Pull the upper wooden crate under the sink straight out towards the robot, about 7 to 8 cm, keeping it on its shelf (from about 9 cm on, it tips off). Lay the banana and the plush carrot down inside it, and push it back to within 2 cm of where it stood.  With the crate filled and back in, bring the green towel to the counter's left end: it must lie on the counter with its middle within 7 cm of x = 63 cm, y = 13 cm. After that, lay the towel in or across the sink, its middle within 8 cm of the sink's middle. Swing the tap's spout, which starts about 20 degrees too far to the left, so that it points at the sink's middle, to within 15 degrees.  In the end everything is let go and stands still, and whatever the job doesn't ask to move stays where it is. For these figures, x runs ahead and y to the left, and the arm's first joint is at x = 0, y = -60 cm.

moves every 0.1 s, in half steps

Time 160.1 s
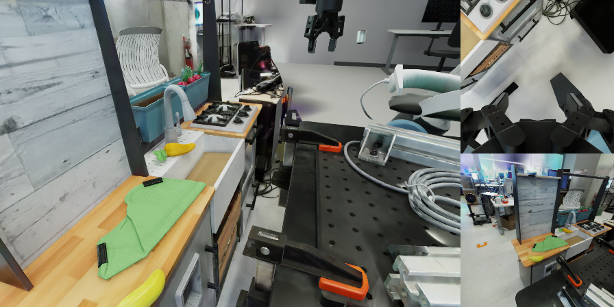C529 R574527463501600498587501550085

R487526491497504506500
R475554480496508510500
R452600464494516519490
R436638449490522526490
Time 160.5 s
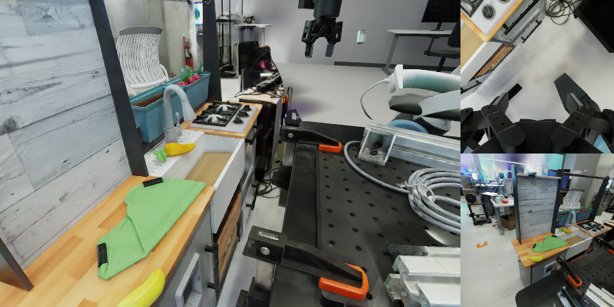C529 R571533462496600497588505547085

R421668435489526533483
R412688427486530536483
R408698423486532539485
R408702420485532540487
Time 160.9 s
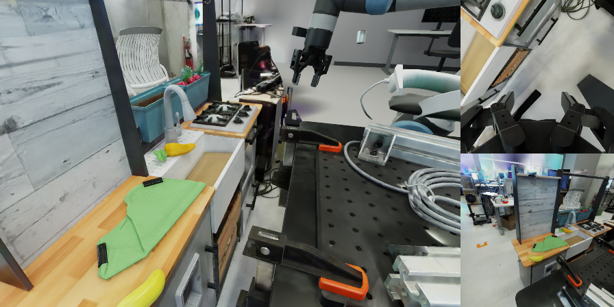C529 R561551455483598494591518537069

R408706417485532540488
R408708417483532539489
R409708416483532539490
R410708414483532539491
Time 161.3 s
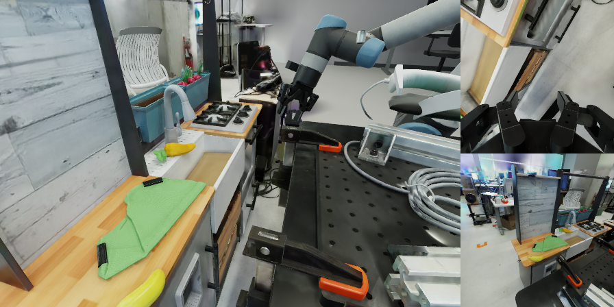C529 R547579446463593491590538521057

R410706414483532539492
R413706414483532539492
R412708413483532542492
R409716410482534543493
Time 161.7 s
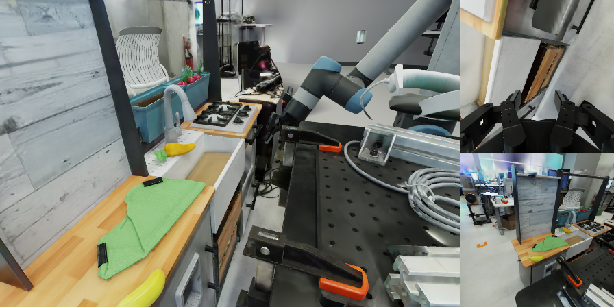C529 R536601438449586492585552508050

R407724406482536543493
R404736403482538546494
R403744399481538547495
R404750398479538549495
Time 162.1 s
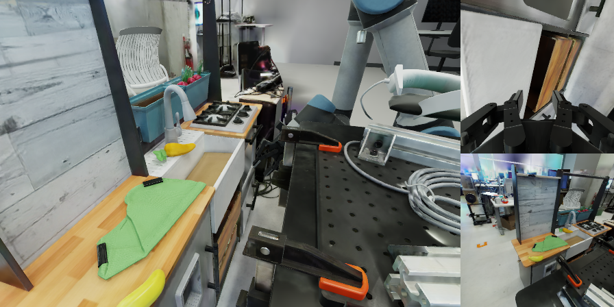C529 R524622430436576495577564495044

R416730406481536545500
R431706415483530539500
R461646436488522527500
R480592460492512517500
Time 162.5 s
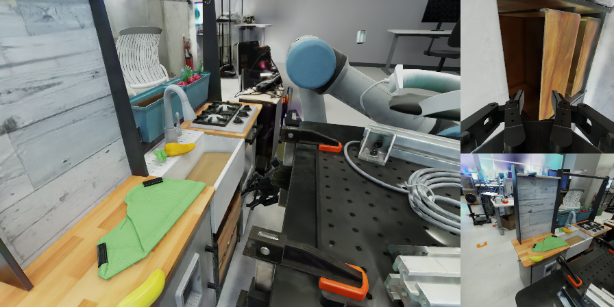C529 R514646421423564499563575481041

R493552478495506509500
R500526489
R503514494
R504508496
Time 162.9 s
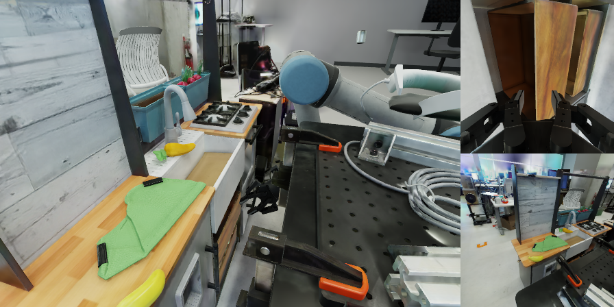C529 R513650419421562500560577479041

R504506496
R503502497
hold
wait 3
R479514499
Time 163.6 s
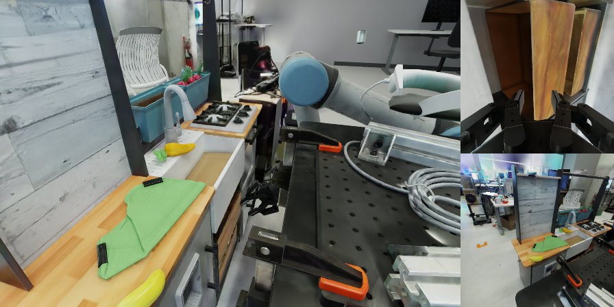C529 R514651418422562500561576478041

R457528499
R441540500
R432550500
R435550500
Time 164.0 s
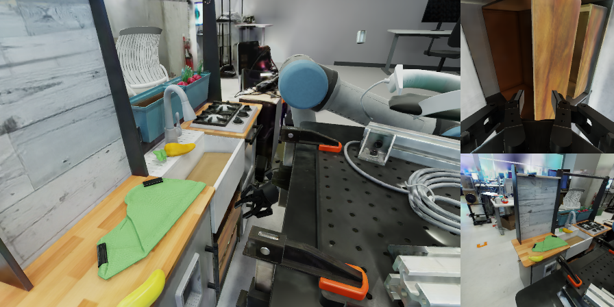C529 R508655418422562500561576479041

R441548500
R457536499
R473524500
R484514499
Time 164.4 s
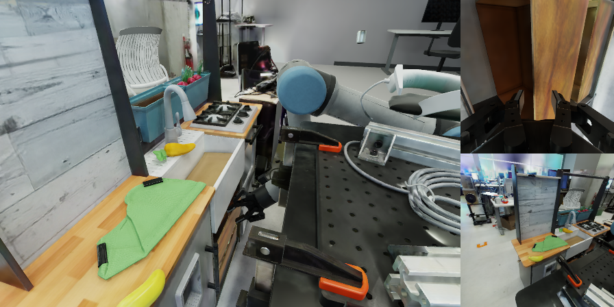C529 R502659418422562500561577479041

R492508500
R497506500
R497504500
hold
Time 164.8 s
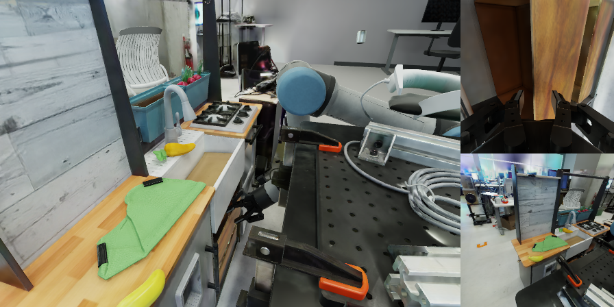C529 R501660418422562500561577479041

R500502500500502500460
R500502500500502500460
R500500500500500500460
hold
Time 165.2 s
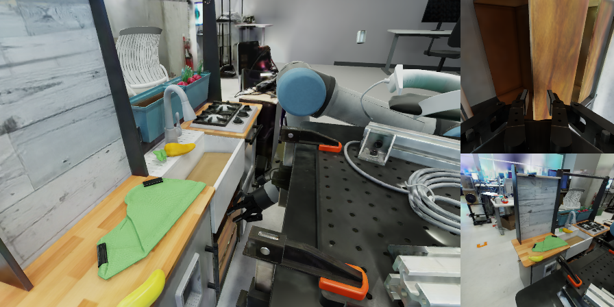C529 R501660418422562500561577478021

R500500500500500500472
R501500501501500499487
R501500501501500499486
R501500501501500499486
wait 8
R515496495
R532494489
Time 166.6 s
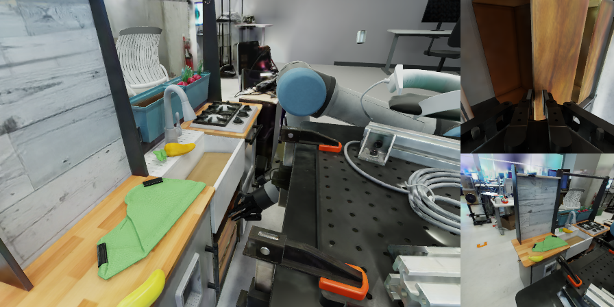C529 R502660418422562500561576479013

R552494482
R567494478
R577494476
R582494473
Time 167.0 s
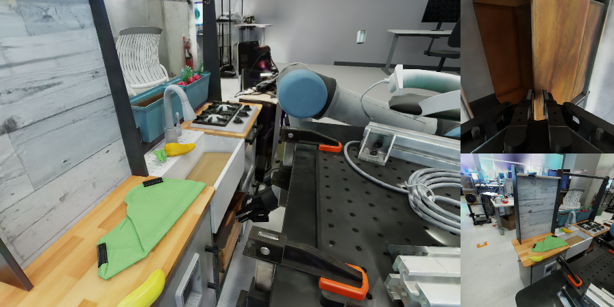C529 R509660416422563500561576479013

R578496474
R574498476
R554500482
R536500487
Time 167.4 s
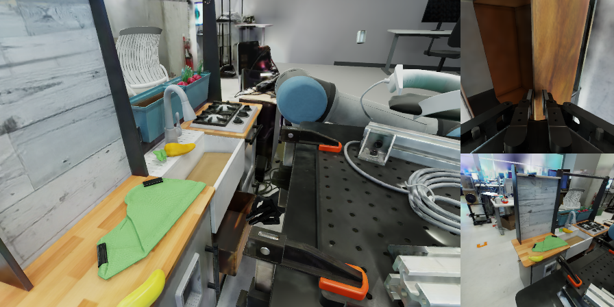C529 R518660413422563500561576479013

R520498494500500503525
R510498495500500503525
R504496498500500503525
R503496500500500500525
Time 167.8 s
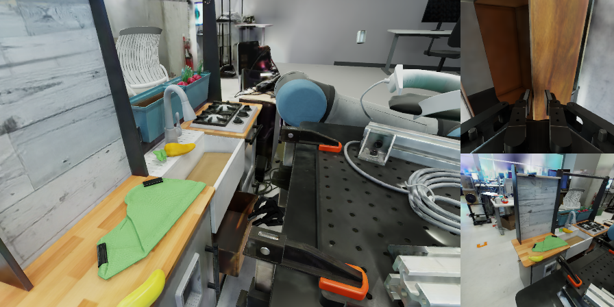C529 R519660412422562500561577479029

R503498500500500500517
hold
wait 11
R511486500
R527476500
